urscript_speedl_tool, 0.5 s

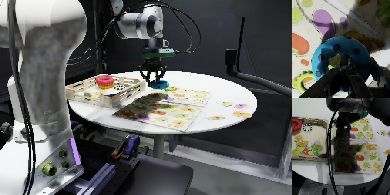R 28 312 1070, 0 100 0, -99 0 -13, 30. Camera 371, 0 33 94, 100 0 0

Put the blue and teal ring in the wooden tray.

speedl(in_tool([-0.060, 0.124, -0.049, 0.00, 0.00, 0.00]), a=5)
rq_move(255)
